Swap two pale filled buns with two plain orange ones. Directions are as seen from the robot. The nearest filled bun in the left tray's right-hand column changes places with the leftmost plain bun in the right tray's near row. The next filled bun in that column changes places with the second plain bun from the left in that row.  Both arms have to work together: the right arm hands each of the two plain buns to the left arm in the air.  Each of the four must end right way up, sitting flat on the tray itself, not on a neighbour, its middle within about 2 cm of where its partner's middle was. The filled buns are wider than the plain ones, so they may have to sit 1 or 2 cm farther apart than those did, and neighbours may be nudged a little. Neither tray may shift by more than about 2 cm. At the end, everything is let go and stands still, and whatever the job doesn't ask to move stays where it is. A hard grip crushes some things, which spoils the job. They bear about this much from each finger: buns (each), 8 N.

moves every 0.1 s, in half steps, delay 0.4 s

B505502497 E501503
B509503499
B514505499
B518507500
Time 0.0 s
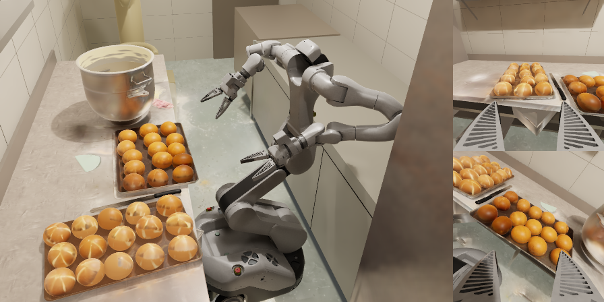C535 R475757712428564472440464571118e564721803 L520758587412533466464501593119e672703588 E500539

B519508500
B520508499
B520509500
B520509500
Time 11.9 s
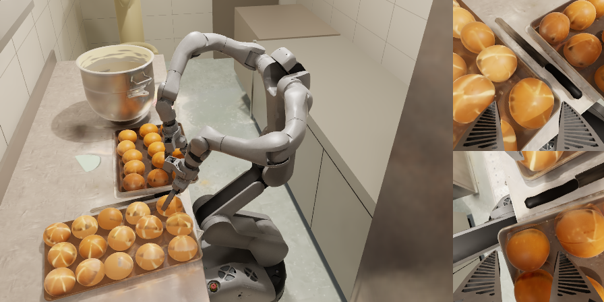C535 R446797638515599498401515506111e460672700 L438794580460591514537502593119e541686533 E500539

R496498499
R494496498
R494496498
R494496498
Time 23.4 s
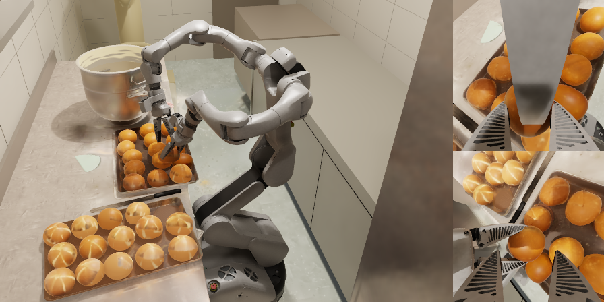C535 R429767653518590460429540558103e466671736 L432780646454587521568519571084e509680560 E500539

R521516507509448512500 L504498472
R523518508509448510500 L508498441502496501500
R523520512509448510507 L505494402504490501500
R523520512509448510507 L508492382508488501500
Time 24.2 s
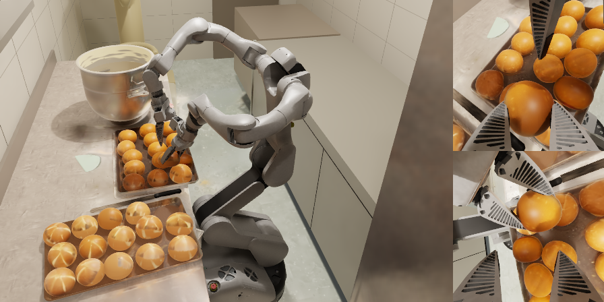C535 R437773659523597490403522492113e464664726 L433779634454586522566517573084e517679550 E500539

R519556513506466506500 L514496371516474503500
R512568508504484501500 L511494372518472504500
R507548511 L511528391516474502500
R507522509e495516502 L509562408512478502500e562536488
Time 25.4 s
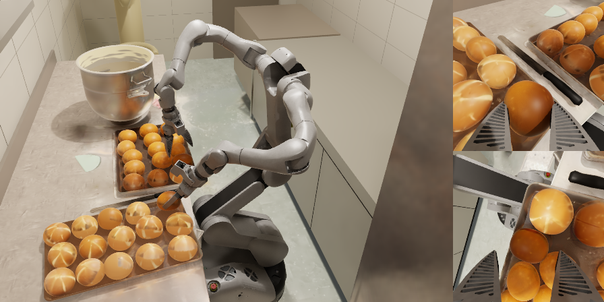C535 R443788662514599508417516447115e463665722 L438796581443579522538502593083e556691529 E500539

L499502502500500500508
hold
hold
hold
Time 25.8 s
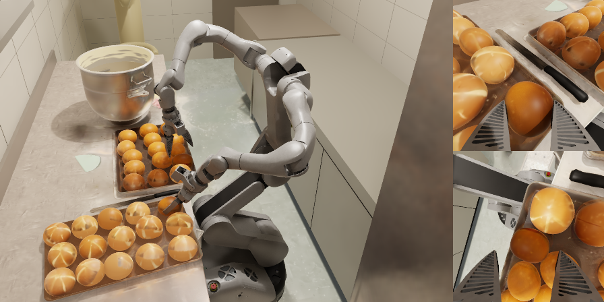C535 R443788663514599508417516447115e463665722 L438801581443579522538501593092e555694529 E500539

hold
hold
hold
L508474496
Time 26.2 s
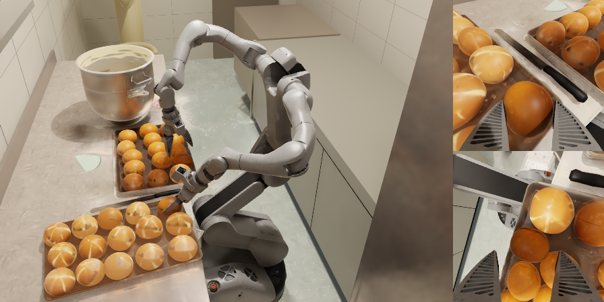C535 R443788663514599508417516447115e463665722 L438801582443579522538501593095e555694529 E500539

L517446493
L518416485
L514398477499504497500
L468422465494512492510
L422450458490518486510
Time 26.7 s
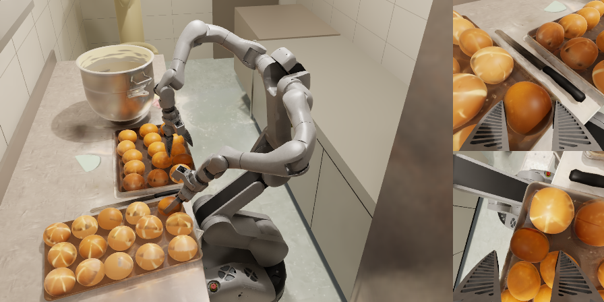C535 R443788663514599508417516447115e463665722 L439798582443579523538501593095e556692529 E500539

L396464459488522485512e372492533
L391468468491524484508e361484551
L397490478493522483512
L393494479493520485509
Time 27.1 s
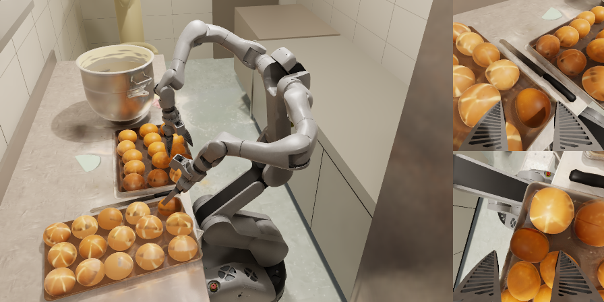C535 R443788663514599508417516447115e463665722 L437783576448582524543501590102e555685530 E500539

L417510496496514494505
L445532510498508499500
L481532512
L497514508
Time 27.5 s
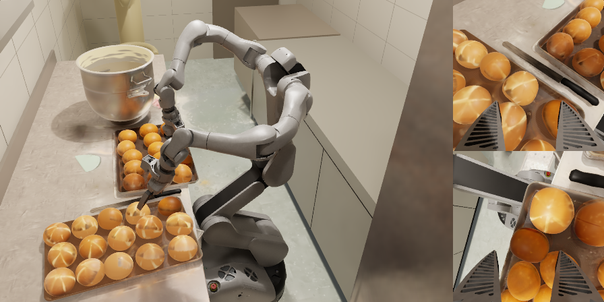C535 R443788663514599508417516447115e463665722 L420781567462589524555501584114e531682538 E500539

L501502504
hold
hold
hold
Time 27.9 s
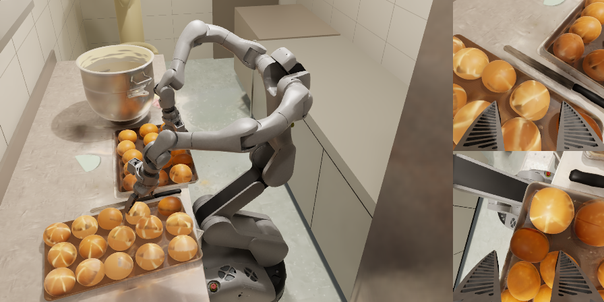C535 R443788663514599508417516447115e463665722 L407785567466591524560501580118e516682550 E500539

R502526501 L499526504
R504550501 L495552509
R506562502 L492562510
R505562504 L492562510
R505552504 L493550508
R507540505 L495540507
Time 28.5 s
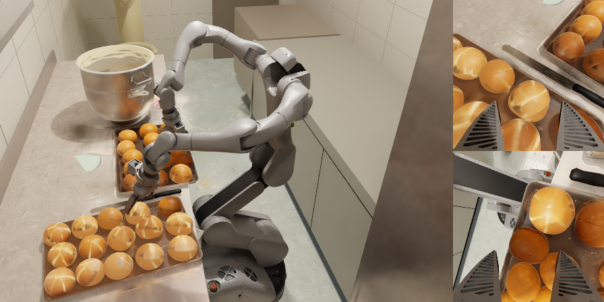C535 R443789662514599508417516447115e463666722 L407787568466591525561501580118e516683551 E500539

R504524506 L497520503
R502510505e500512506 L498508499
R501504504e500508506
R504502501
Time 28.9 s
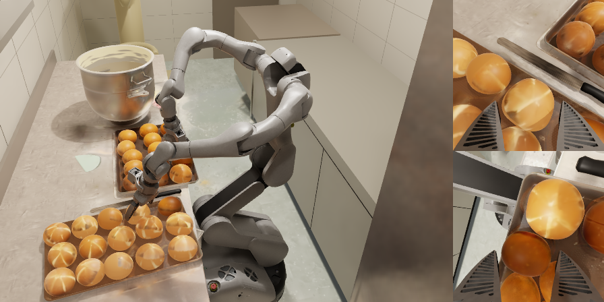C535 R443801662514599508416516447115e461673720 L406799570466591525561501580118e512689554 E500539

R504502501
R504502501
hold
hold
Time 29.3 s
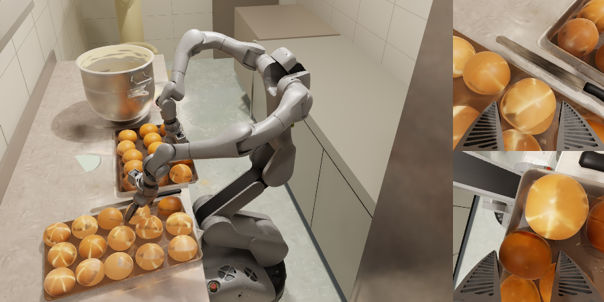C535 R443803663513599508417516447115e461675720 L405801570466591525561501580118e512690555 E500539

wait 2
R501500504500500500483 L499500497500500500482
R500500506500500500483 L497500497500500500482
R498498506499502502484 L498500499500500500485
R496498505499500502493 L500500500501500498494
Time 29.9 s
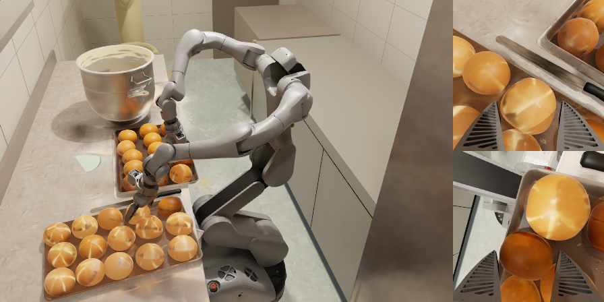C535 R443803663514599508417516447115e461675721 L405801570466591525561501580118e512690555 E500539

R497498503
R495498502
R495498502
R495498502
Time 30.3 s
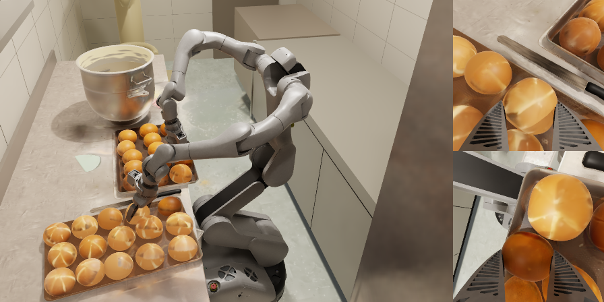C535 R444804663514599508417516447093e461675721 L405801569466591525560501580095e511690556 E500539

hold
hold
hold
R500500500500500500505 L500498500500500500505
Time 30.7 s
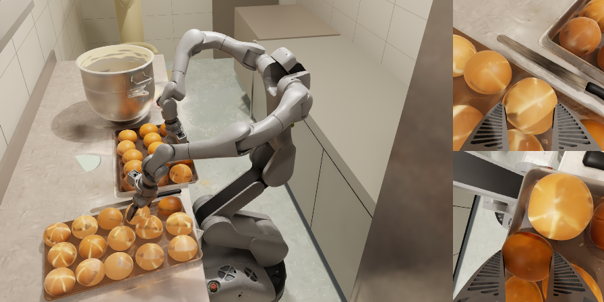C535 R444804663514599508417516447092e461675722 L405801569466591525560501580094e511690557 E500539

R500500500500500500505 L499498502500500500505
R500500500500502500496 L500500500500500500495
R500500500500502500494 L500500500500500500493
R500500500500500500495
hold
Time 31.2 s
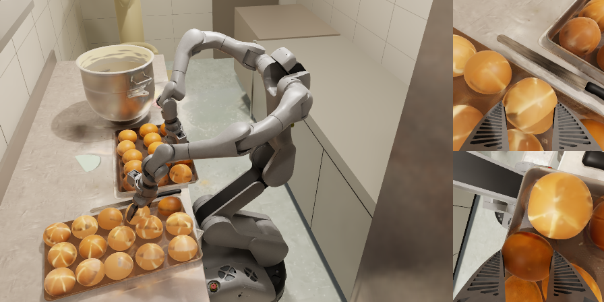C535 R444804664513599508417515447093e461675722 L405801569466591525560501580095e511690557 E500539

hold
hold
R500472500 L500474500
R500444500 L500448500
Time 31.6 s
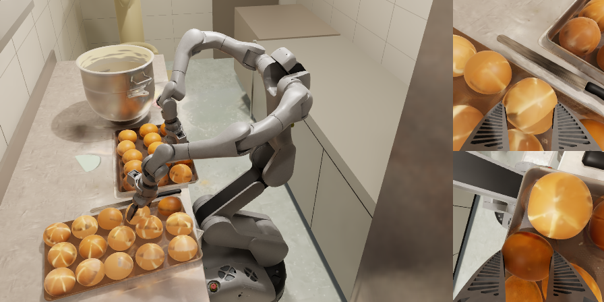C535 R444804664513599508417515447091e461675722 L405801569466591525560501580093e511690557 E500539

R499414497 L499416497
R499394497 L498396499
R496402494 L496404499
R494418492 L496422499
R498454495 L498458499
R500482494 L498484499
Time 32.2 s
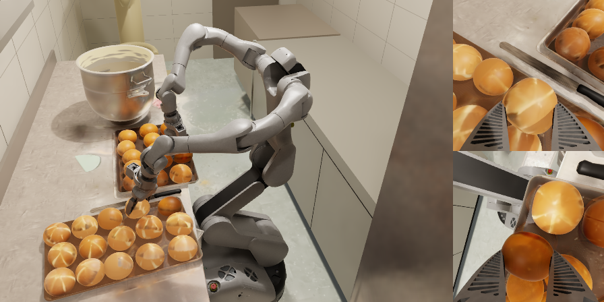C535 R444792665514599509417516447091e463668724 L405790569467591525561501579093e512684555 E500539

R502496494
R502498494
R502498494
R502498494
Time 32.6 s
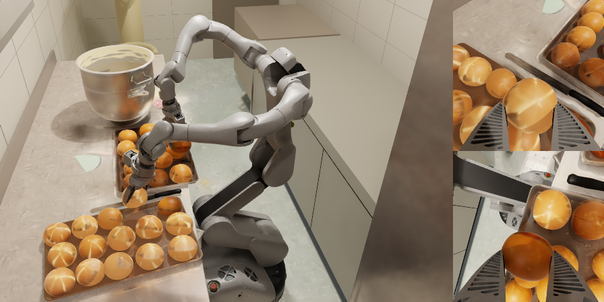C535 R443779664513599508416516447091e465661725 L405777569466591524561501579093e514678554 E500539

R503498497
hold
hold
hold
R488500504497514497500 L514500533500502500500
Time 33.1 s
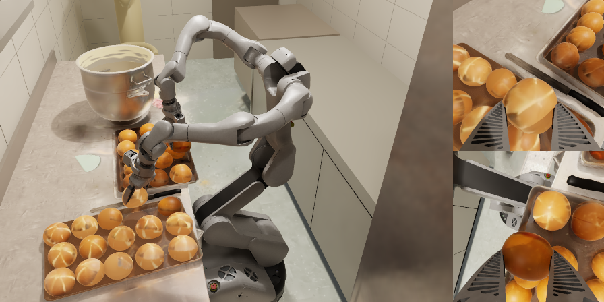C535 R443779664513599508416515447091e465661726 L405777569466591525561501579093e514677553 E500539

R475502506496526494500 L527500562500504500500
R458504511494540492500 L539500594499506502500
R453508513493550489500 L549504608500508500500
R446508515491552488500 L556506617500510500500
R448508516491552488500 L552504616500508500500
R447510517493554489500 L556508617498508499500
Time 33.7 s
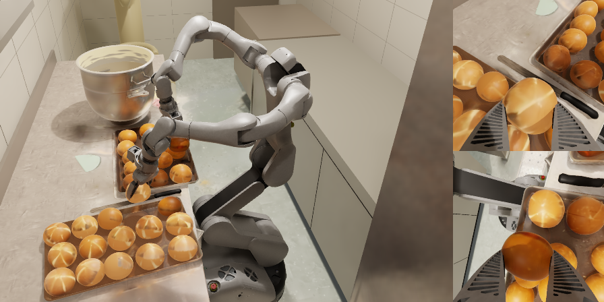C535 R440778664517599504411517458091e465663727 L408776578466591525562501579093e516678551 E500539

R447510517493554489500 L555508619498508499500
R447510517493552489500 L556510624501510498500
R447510519493552489500 L557510622501510498500e477530524
R447512519493554489500 L556510624500510500500e472518530
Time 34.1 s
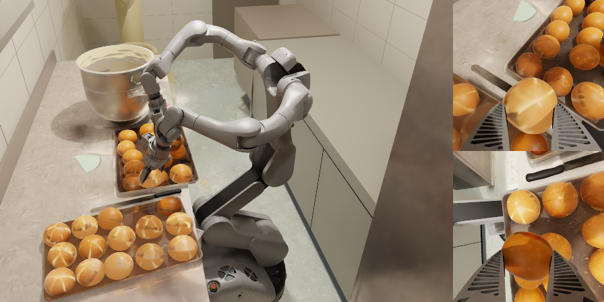C535 R430778666523597490403522491091e464670730 L418776602467590527566501575093e519682548 E500539

R447512519493554489500 L547502620499508502500
R446512521493552489500 L547500620499508502500
R446512521493552489500 L550502624499510502500e464498549
R457514521494544492500 L548516621499510502500e466486549
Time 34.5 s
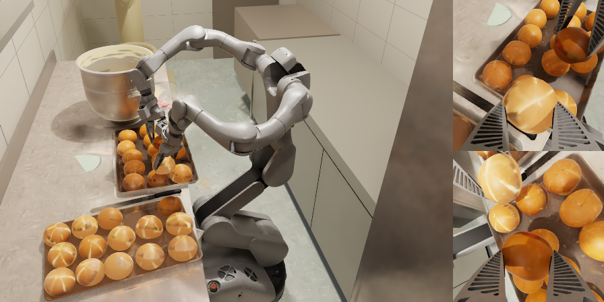C535 R420779668525594475408531526091e463676731 L429777627469590530570500572093e515689551 E500539

R465514520496536492500 L534516614501508504500
R483510513499520496500 L518548576
R495508509503506499500 L509582539
R501504503 L507588515e499528508
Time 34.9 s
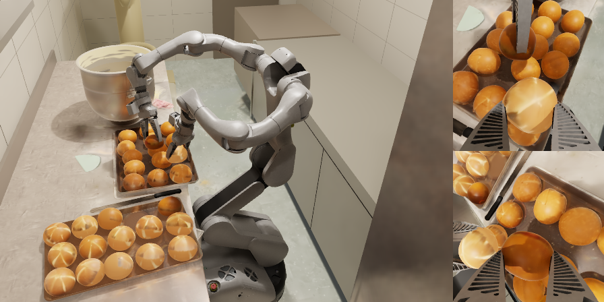C535 R410779670520590462424539551091e462682730 L440779648472591531573500568093e510692558 E500539

R501504503 L507574511e498512506
R501504503 L490540505
R501504503 L490526503
R501504503 L497516503502498501514
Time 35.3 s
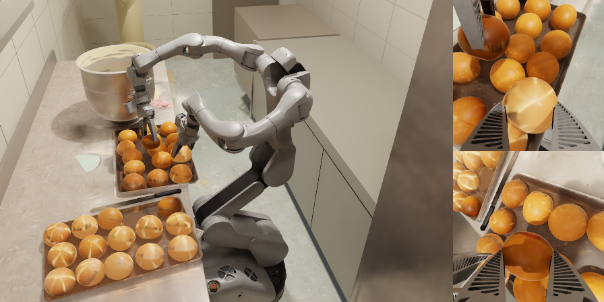C535 R406780672517589458434542562091e462685730 L444788662471591531576502565093e505696566 E500539

L499504504502500501514e497486501
L497500501500500500509e497482503
L492492504
L494496504
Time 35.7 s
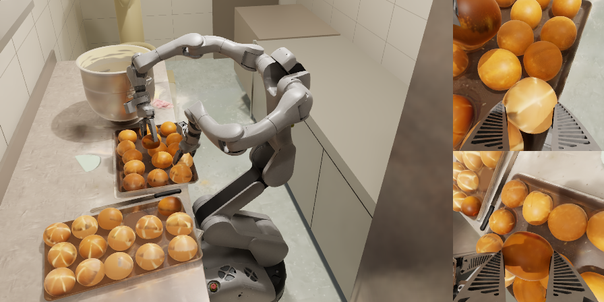C535 R406780672517589458434542562091e462685730 L445800663471590531576501565095e505698567 E500539

L497496503
hold
hold
L501472496
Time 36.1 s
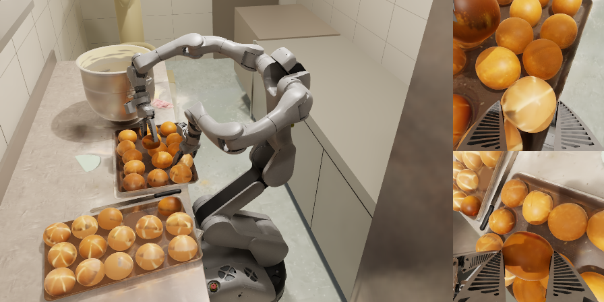C535 R406781673517589458434542562091e462685730 L445801663472591531576501565105e505697567 E500539

L507444492
R517500481 L499418474499500504500
R534500463 L491408459495500507500
R556496443 L458432434491498514508
R564494432 L427462419488498521508e517452476
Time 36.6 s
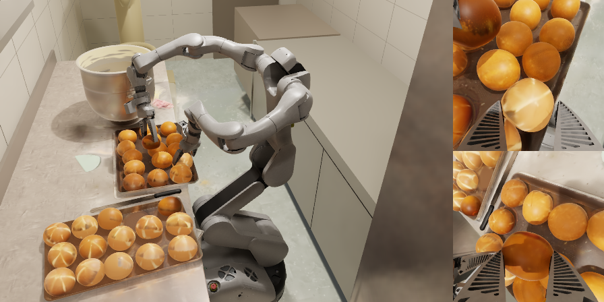C535 R406781673517589458434542562091e462685730 L445799664472591532576500565105e505696567 E500539

R569494431 L432480427490498518500e513460481
R568496433 L443478444491498514500
R555496445 L468488470495498509500
R538494458 L491498488
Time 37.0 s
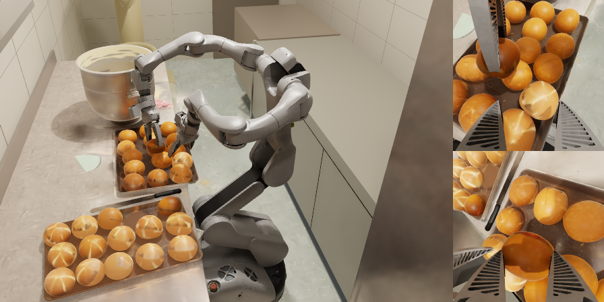C535 R415782663517589458434542563091e463685733 L440783655465589529575508566110e508687561 E500539

R523494464 Le501480503
R520496469e501480498 Le501474504
R510498484e501480498 L497492501
R496492492 L499494502
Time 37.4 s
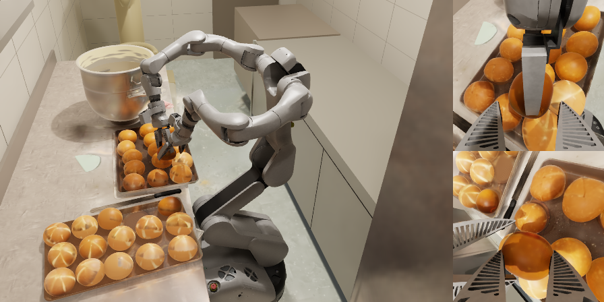C535 R429782650518589459434542563091e464684735 L432780646458588524573517566112e509682559 E500539

R492494497
R496498499 L503504497
R496498499 L503502499
R496498499
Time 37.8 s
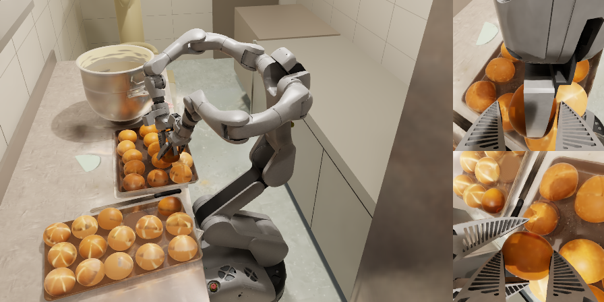C535 R433781646518589458434542562091e464682735 L431780645457587524573518566112e509679559 E500539

R496498499
hold
hold
hold
